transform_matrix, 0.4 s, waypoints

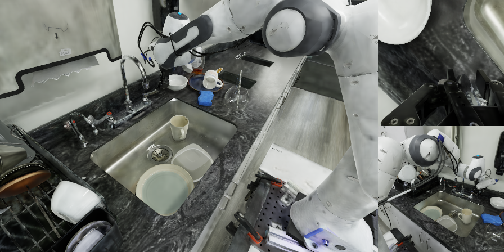R 778 -143 87, 32 -6 -95, -70 65 -28, 33. Camera 214 455 542, 41 -64 -66, -81 -59 7
matrix: -0.635 -0.703 0.322 0.778 -0.754 0.655 -0.058 -0.143 -0.170 -0.279 -0.945 0.087; gripper: 0.033

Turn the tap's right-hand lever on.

matrix: -0.795 -0.503 0.339 0.755 -0.552 0.832 -0.060 -0.125 -0.252 -0.235 -0.939 0.085
